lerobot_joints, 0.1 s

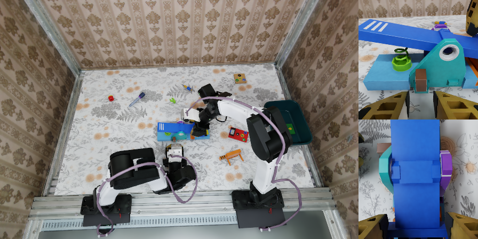R joints 24 108 72 -39 -30 -60, 314 -59 70, -2 53 -84, 100 1 -2, 56. L joints -79 120 35 46 -74 -36, 234 25 41, 98 2 -18, 2 -100 -1, 24. Camera -138 -9 939, 49 1 -87, -3 -100 -2
{"right_j1.pos": 24.0, "right_j2.pos": 108.4, "right_j3.pos": 72.0, "right_j4.pos": -39.0, "right_j5.pos": -29.7, "right_j6.pos": -60.0, "right_grip.pos": 60, "left_j1.pos": -79.1, "left_j2.pos": 119.9, "left_j3.pos": 35.2, "left_j4.pos": 46.4, "left_j5.pos": -73.7, "left_j6.pos": -36.5, "left_grip.pos": 26}

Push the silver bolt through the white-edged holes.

{"right_j1.pos": 24.1, "right_j2.pos": 106.0, "right_j3.pos": 72.6, "right_j4.pos": -40.4, "right_j5.pos": -29.5, "right_j6.pos": -60.0, "right_grip.pos": 60, "left_j1.pos": -79.1, "left_j2.pos": 119.9, "left_j3.pos": 35.2, "left_j4.pos": 46.4, "left_j5.pos": -73.7, "left_j6.pos": -36.5, "left_grip.pos": 25}
